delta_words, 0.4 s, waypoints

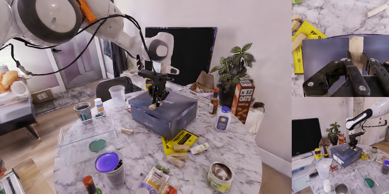R 24 402 661, -18 97 -18, -66 2 75, 25. Camera 575, -3 47 88, 100 7 0

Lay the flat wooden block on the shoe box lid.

R right 16 down 22 away 5 ccw 2 tipright 1 close 16
